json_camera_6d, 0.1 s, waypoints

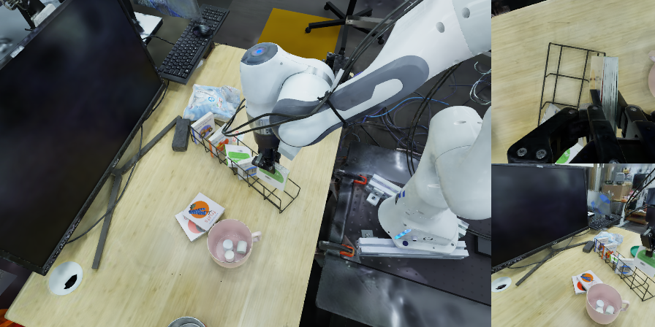R 74 8 870, 14 62 78, -59 68 -43, 18. Camera 972, 0 -52 -85
{"arm": {"position": [0.074, 0.008, 0.870], "rotation": [0.797, 0.393, -0.458, -0.586, 0.683, -0.435], "gripper": 0.018}}

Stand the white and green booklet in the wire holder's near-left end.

{"arm": {"position": [0.059, -0.013, 0.890], "rotation": [0.746, 0.433, -0.505, -0.646, 0.652, -0.397], "gripper": 0.000}}
